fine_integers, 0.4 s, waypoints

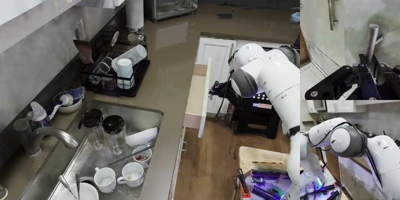R 265 -743 -123, 66 -32 -67, 71 0 70, 13. Camera 355 447 764, 18 -75 -64, -97 -24 0
26513,-74307,-12261,17632,15472,4029,1280

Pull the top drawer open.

16988,-74404,-12370,18402,16549,2349,0
